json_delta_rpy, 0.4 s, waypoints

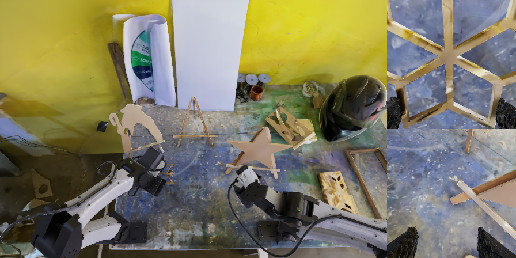R 152 -140 140, 65 37 -66, 60 -79 14, 53. L 179 203 54, 16 -2 -99, -48 -87 -6, 80. Camera -101 25 955, 51 0 -86, -2 -100 -1

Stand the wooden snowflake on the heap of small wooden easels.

{"right": {"position": {"x": -0.1, "y": -0.3, "z": -0.3}}, "left": {"position": {"x": 52.5, "y": -45.0, "z": 37.5}, "rotation": {"roll": -8.3, "pitch": -18.3, "yaw": 8.7}, "grip": 0.71}}
